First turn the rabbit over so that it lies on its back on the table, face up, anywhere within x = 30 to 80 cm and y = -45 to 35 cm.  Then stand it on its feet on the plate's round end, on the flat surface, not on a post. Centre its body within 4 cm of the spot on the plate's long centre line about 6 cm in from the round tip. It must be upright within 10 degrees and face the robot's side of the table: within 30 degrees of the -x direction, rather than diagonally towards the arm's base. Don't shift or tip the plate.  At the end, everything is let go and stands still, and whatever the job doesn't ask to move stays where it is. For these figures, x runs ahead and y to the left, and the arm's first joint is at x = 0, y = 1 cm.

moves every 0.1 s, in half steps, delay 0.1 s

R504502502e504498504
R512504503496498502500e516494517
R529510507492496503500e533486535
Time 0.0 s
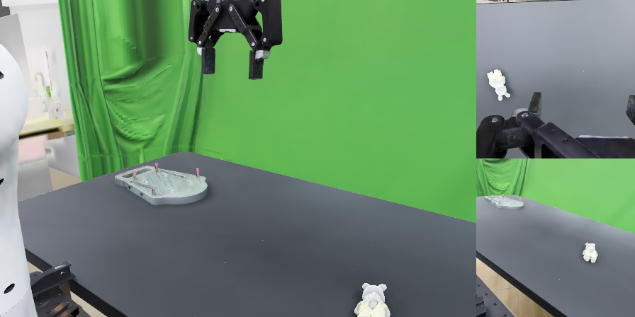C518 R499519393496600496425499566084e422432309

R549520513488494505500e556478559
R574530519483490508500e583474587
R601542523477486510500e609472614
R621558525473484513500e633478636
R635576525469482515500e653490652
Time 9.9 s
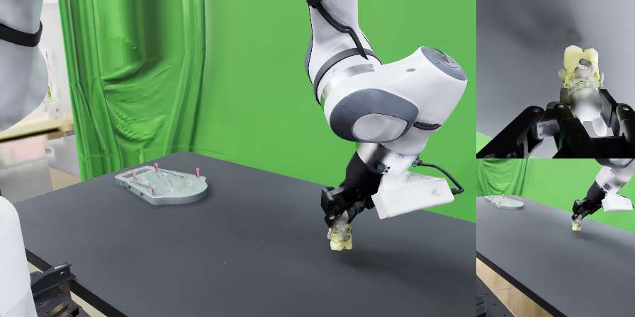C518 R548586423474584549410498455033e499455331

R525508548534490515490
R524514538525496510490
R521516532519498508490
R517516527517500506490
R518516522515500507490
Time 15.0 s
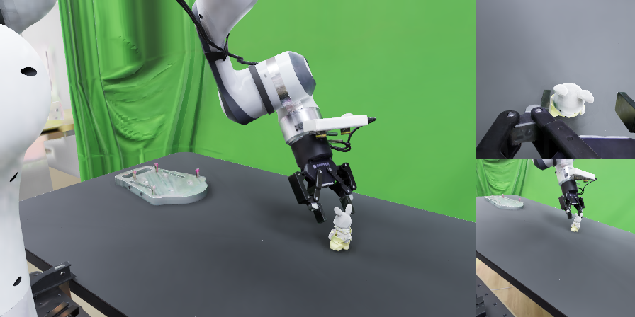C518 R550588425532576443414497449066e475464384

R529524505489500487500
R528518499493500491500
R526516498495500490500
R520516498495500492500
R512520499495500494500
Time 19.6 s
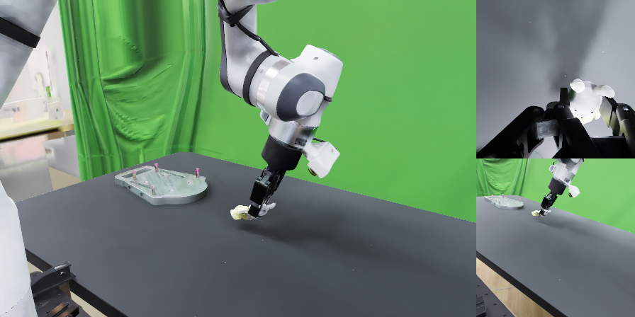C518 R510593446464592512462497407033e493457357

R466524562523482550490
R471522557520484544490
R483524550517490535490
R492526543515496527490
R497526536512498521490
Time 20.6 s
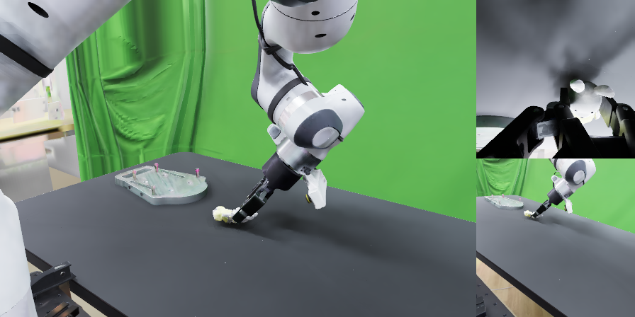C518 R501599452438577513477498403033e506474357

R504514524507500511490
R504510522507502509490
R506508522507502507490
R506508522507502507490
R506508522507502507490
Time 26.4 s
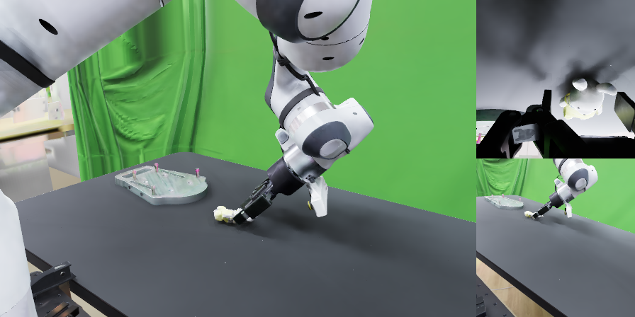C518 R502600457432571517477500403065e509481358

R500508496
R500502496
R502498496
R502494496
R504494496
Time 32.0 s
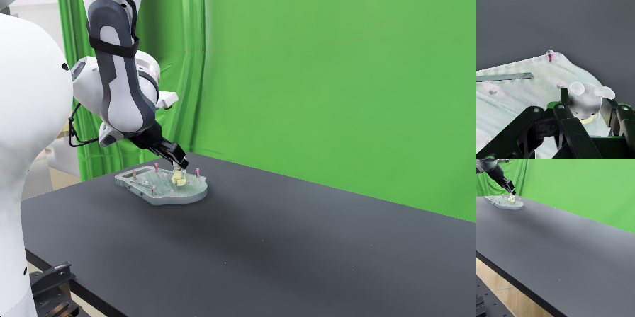C518 R465583496549572550572499431033e450454386

R510524523504504498490
R510520523504504498490
R508514523504504498490
R510512521504504498490
R510512521504504498490
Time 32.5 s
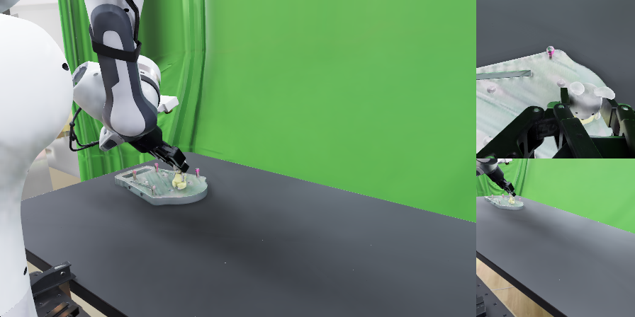C518 R465585496549572550572499431033e450456387

R510512521504504498490
R508512517
R503510514
R501506508
hold
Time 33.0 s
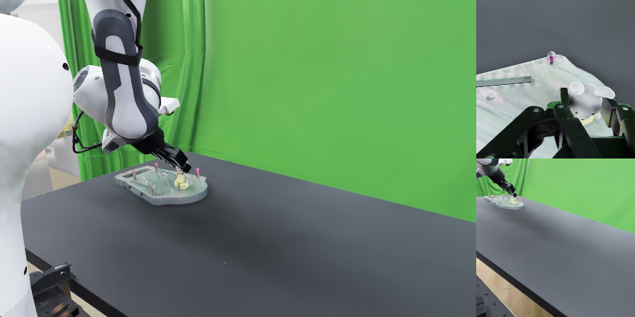C518 R466586498551570550571499429033e450457389

hold
hold
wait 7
R500502498500500502532
R500502496500500502532
R495474494498500504532
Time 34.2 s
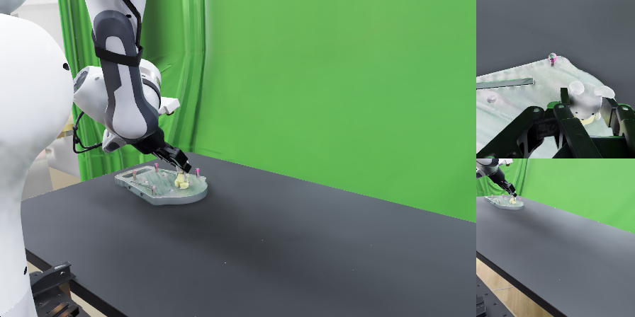C518 R466586498551570550571500429039e450457388

R493442495495500507525
R491396491491500509517
R491358487489500511509
R497374484491498509500
R502408476494498505500
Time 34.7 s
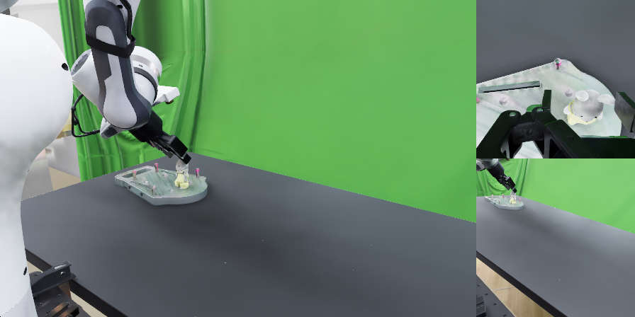C518 R464575501548574548570501429065e450454386

R503452468494498503500
R501480466492498503500
R499490470492498503500
R502486476494498503500
R502480482
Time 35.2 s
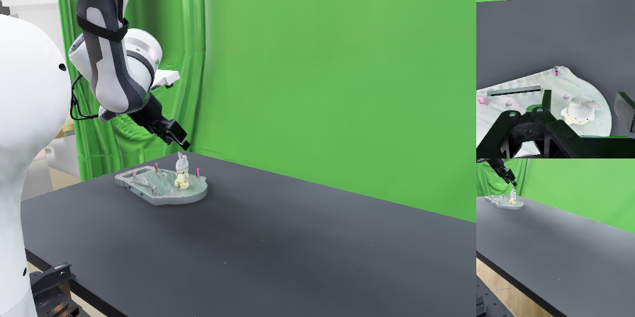C518 R464571498547575547570500429065e450450381

R503480486
R501486490
R499494494
hold
R498504502
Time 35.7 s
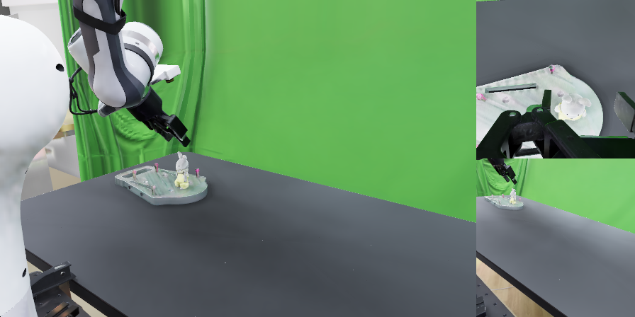C518 R465568496546576546571500430065e450447379

R500506504
R501504506
R501504506
R501504506
R501504506
R501504506
R501504506
R501504506
R501504506
R501502506
R501502506
R501500506
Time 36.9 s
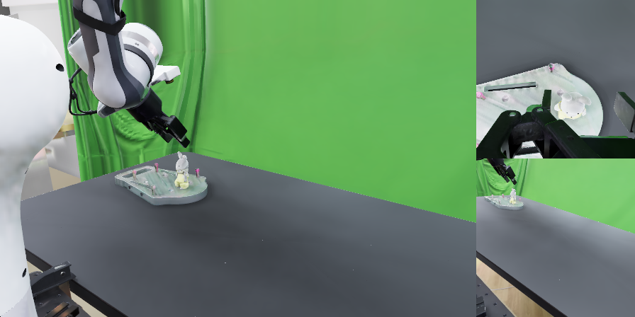C518 R465569496546576546571500430065e450448379

hold
hold
hold
hold
hold
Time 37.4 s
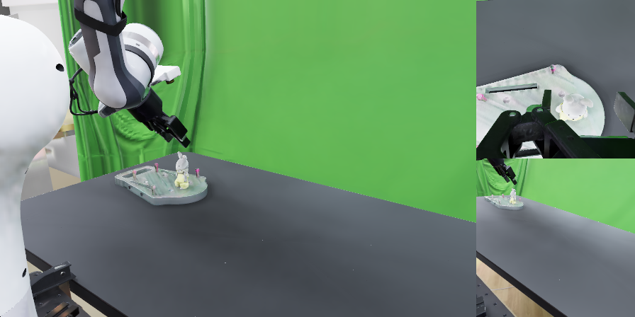C518 R465569497546576546571500429065e450448379

done
